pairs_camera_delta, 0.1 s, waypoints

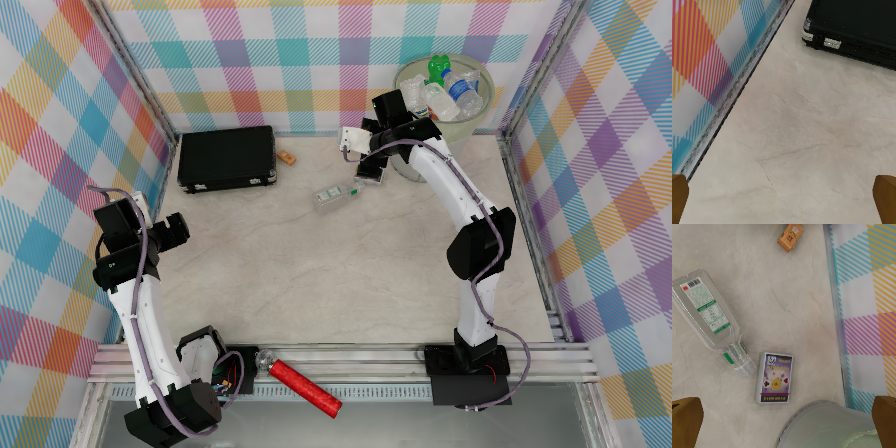R 65 -185 942, -40 -4 91, 11 -99 0, 85. L -406 19 823, -29 -21 94, 91 -37 19, 92. Camera 970, -2 -50 -87

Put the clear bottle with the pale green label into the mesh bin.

R: position x=-46 y=+47 z=+50 rotation rx=-4.4 ry=-1.4 rz=-15.1 grip=+1 | L: position x=+0 y=+0 z=+0 rotation rx=-0.1 ry=+0.0 rz=+0.4 grip=+1
